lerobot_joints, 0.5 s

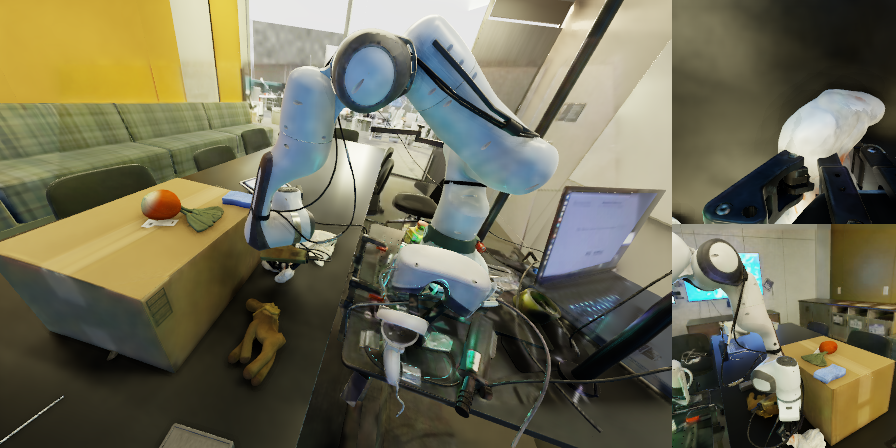R joints 23 56 -10 -120 66 172 23, 469 29 19, 1 1 -100, 94 34 1, 9. Camera 198 563 625, 17 -84 -52, -95 -28 15
{"j1.pos": 23.2, "j2.pos": 56.2, "j3.pos": -9.5, "j4.pos": -119.9, "j5.pos": 65.5, "j6.pos": 171.8, "j7.pos": 22.7, "grip.pos": 11}

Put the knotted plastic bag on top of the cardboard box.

{"j1.pos": 29.5, "j2.pos": 46.7, "j3.pos": -16.2, "j4.pos": -128.0, "j5.pos": 61.2, "j6.pos": 167.8, "j7.pos": 27.6, "grip.pos": 0}
